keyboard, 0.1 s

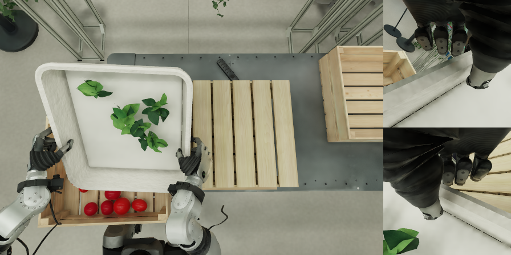R -16 577 44, -57 59 57, 75 8 66, 28, tips -9 72 139, -8 116 143, -14 81 89, -26 80 83, -44 85 83. L -328 564 67, 64 47 61, -69 1 72, 28, tips -2 76 138, -2 118 140, 6 83 88, 19 85 82, 36 92 81. Camera 1027, 1 99 17, 100 -1 0

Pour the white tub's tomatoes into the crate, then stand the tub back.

R> d14 f2 s4 k2 e1 x28 L> d14 f2 k2 e1 x28
